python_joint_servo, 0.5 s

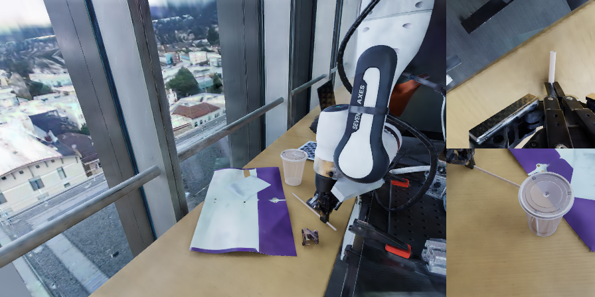R joints 2 45 -1 -136 9 182 23, 442 -1 13, 0 0 -100, 51 86 0, 5. Camera 317 596 520, 58 -70 -41, -79 -61 -9
arm.servo_j([0.043, 0.788, -0.011, -2.376, 0.164, 3.176, 0.396])
arm.gripper.move(0.005)

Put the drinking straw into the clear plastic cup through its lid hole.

arm.servo_j([0.056, 0.696, -0.029, -2.430, 0.159, 3.123, 0.391])
arm.gripper.move(0.000)
